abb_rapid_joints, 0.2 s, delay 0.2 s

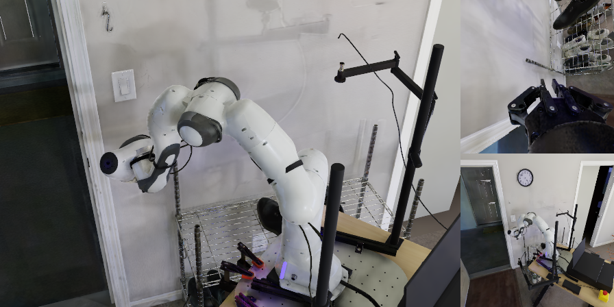R joints 19 42 -15 -105 -56 137 12, 648 -71 52, 18 -69 -71, -62 48 -62, 24. Camera -508 1083 1397, 45 -65 -61, -82 -57 0
MoveAbsJ [18.8,41.8,-14.8,-105.4,-56.4,136.9,11.7], vmax, fine, tool0;
g_MoveTo 23.6;

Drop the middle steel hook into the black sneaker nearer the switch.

MoveAbsJ [9.7,48.5,-8.8,-101.2,-48.8,141.5,-1.0], vmax, fine, tool0;
g_MoveTo 24.4;
